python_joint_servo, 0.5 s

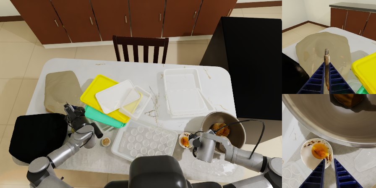R joints -31 -87 44 -141 -54 74 34, 272 -299 95, 27 -13 -95, -81 -57 -15, 22. L joints -43 66 -61 -100 -10 77 -20, 537 437 157, 79 55 -27, 57 -82 0, 11. Camera 72 7 1215, 44 -1 -90, -6 -100 -2
right.servo_j([-0.542, -1.526, 0.761, -2.461, -0.943, 1.296, 0.600])
right.gripper.move(0.022)
left.servo_j([-0.757, 1.148, -1.065, -1.744, -0.183, 1.335, -0.349])
left.gripper.move(0.011)

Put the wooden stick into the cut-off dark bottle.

left.servo_j([-0.751, 1.134, -1.067, -1.728, -0.194, 1.330, -0.358])
left.gripper.move(0.000)
